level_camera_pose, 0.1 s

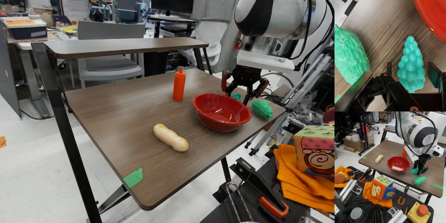R 268 271 545, 0 100 0, -99 0 16, 56. Camera 291, 7 53 85, 99 -13 0
R567568386500600500401500516056

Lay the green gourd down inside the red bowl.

R569558385500600500400500510056
